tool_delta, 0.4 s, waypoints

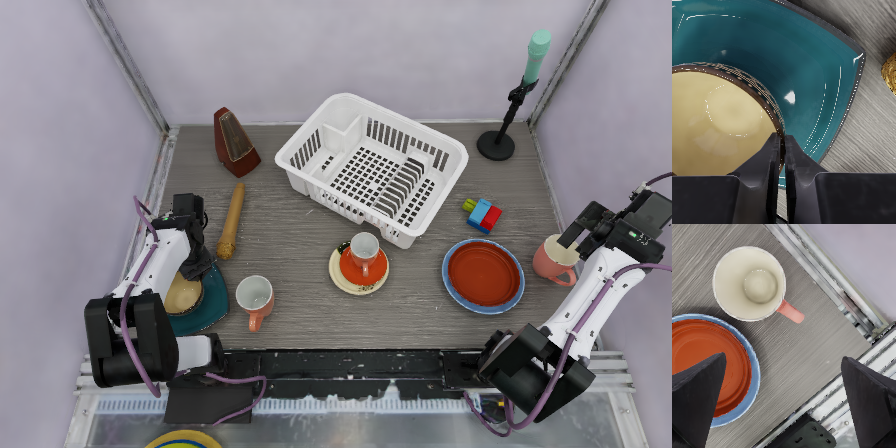R 499 758 353, 42 79 44, 71 0 -70, 88. L -347 890 375, -34 92 16, 74 16 66, 5. Camera 966, -2 87 50, 100 2 0

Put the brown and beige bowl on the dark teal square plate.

R500500500500500500501 L500502508500501500495
